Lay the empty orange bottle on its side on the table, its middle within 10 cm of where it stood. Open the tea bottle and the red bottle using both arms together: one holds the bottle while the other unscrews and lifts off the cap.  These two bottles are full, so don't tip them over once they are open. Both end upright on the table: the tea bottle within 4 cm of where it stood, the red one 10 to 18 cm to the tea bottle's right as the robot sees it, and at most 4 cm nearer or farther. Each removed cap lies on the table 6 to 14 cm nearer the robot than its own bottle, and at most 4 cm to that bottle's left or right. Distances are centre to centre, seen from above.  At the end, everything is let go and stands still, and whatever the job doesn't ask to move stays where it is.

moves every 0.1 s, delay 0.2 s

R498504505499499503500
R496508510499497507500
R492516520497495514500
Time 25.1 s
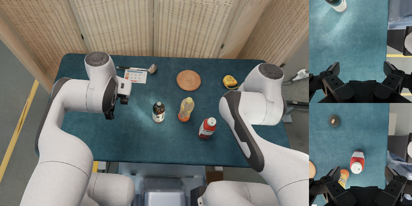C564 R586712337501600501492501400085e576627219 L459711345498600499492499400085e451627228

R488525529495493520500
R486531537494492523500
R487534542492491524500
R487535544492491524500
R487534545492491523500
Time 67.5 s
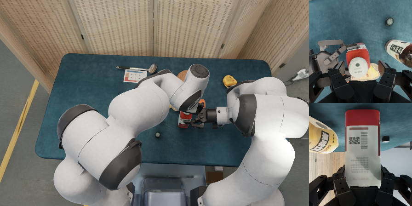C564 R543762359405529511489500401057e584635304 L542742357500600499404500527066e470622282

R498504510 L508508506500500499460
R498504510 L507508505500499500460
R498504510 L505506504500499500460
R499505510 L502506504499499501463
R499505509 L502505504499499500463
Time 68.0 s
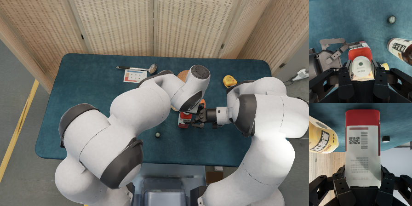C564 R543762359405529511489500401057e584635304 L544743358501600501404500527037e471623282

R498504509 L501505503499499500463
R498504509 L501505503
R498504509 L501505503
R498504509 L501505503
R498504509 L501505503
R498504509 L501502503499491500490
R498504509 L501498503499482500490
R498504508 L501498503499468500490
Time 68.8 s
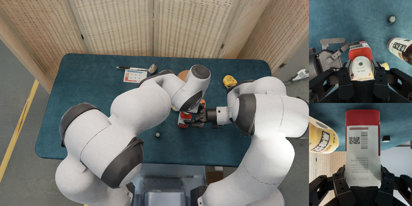C564 R543762359405528511489500401057e584636305 L544743358501600501404500526037e471623283

R498504508 L501498502499456500490
R499504508 L500498502499449500490
R499504507 L500497502499447500490
R499504507 L500497502499447500490
R500504507 L499497501499446500490
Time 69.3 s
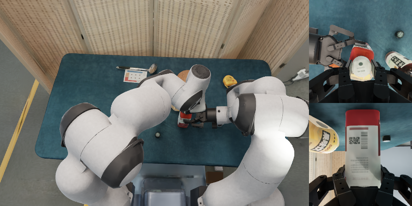C564 R543762359404528510489500401057e584636305 L544743358501600501402501479037e471623283

R500504507 L499497501499446500490
R500504507 L498497501499446501490
R500504507 L497497500499446501490
R500504507 L497497500499446501490
R500504507 L497497499498447501490
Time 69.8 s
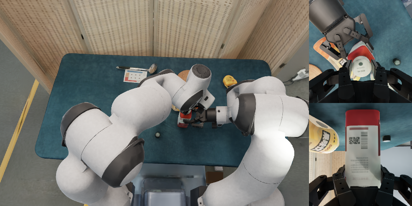C564 R543762359404528510489500401057e584636305 L545742359501600501441502420037e471623283

R500504507 L496497498498447501490
R500504507 L496491498498463501490
R500504507 L496487497498479501490
R500504507 L496473497499491501490
R500504507 L496459496499496501490
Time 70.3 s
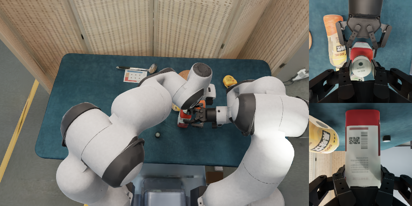C564 R543762359404528510489500401057e584636305 L545741359500600501499501400037e471623283

R500504507 L495461496
R500504507 L495467496
R500504507 L494478494
R500504507 L493487493
R500504507 L493490493
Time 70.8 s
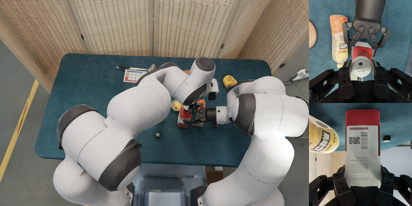C564 R543762359404528510489500401057e584636305 L546734360500600501504501400037e470622281

R500504507 L493491493
R500504507 L495491494
R500504507 L497492495
R500504507 L498495496
R500504507 L499498497
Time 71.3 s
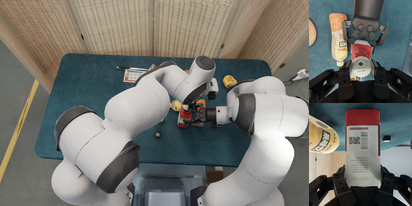C564 R543762359404528510489500401057e584636305 L545732359499600501505501400037e469622280

R500504507 L499501498
R500504507 L500503498
R500504507 L501503499
R500504507 L501502500
R500504507 L502500501
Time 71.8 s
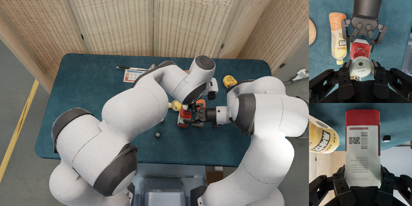C564 R543762359404528510489500401057e584636305 L544731358499600501505501400037e468621279

R500504507 L502500501
R500504507 L502500501
R500504507 L502500501
R500504507 L502500502
R500504507 L502500502
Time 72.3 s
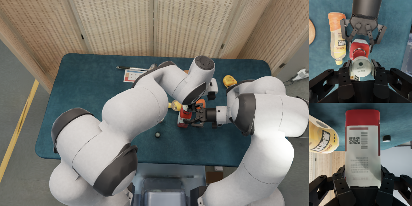C564 R543762359404528510489500401057e584636305 L544731358499600500505500400037e468621279

R500504507 L502500502
R500504507
R500504507
R500504507
R500504505 L500497493500504500490
R500504504 L500493485499508500490
R500504502 L499495470499515500490
R500504501 L497498457499520500490
R500504501 L495499461500516500490
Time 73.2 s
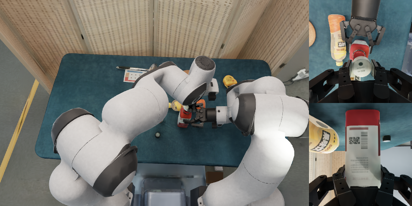C564 R543762359404528510489500401057e584636305 L545730357500600501501501400037e468621278

R500504501500500500528 L493508460500517500490
R500504501500500500528 L493516462501519500490
R500504501500500500528 L493519467500517500490
R506502500500499500522 L494527469500518500490
R513498500500499500509 L495532471500520500490
